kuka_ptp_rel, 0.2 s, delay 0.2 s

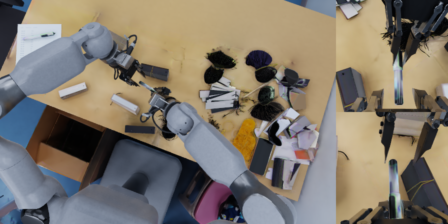R joints 64 61 -100 107 89 -26 -10, 497 57 141, 30 50 -82, 95 -18 24, 16. L joints 113 56 -73 -82 -65 9 66, 511 111 172, -7 -42 -91, -98 19 -1, 39. Camera 337 -68 1137, 10 3 -99, 36 -93 0

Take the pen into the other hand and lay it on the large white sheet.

R: GRIP(0.0)
L: PTP_REL {A1 0.88, A2 0.37, A3 -0.04, A4 -0.35, A5 0.00, A6 0.05, A7 -1.25}
L: GRIP(39.8)
